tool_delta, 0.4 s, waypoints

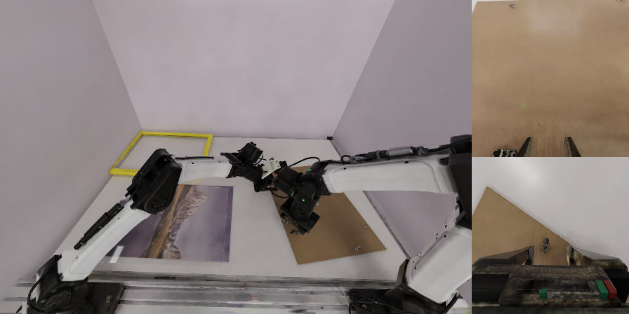R 198 556 287, -1 100 0, -71 -1 71, 39. L 168 549 458, 81 59 2, 3 -2 -100, 26. Camera 590, 1 66 76, 100 -1 0

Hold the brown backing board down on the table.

R501495501503501500501 L500501500500500500499
